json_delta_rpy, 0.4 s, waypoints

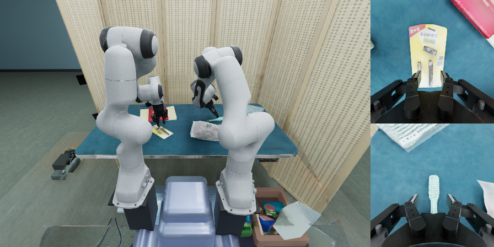R 630 -208 53, 16 -54 -83, -96 -30 1, 60. L 448 191 70, -8 -11 -99, 79 -61 0, 42. Camera -593 -40 728, 85 5 -53, 6 -100 0

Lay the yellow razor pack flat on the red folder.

{"right": {"position": {"x": 0.1, "y": 0.2, "z": 0.0}, "rotation": {"roll": 0.0, "pitch": 0.0, "yaw": -0.1}}, "left": {"position": {"x": -1.1, "y": -0.6, "z": -37.8}, "rotation": {"roll": -0.2, "pitch": 0.3, "yaw": 0.3}, "grip": 0.50}}
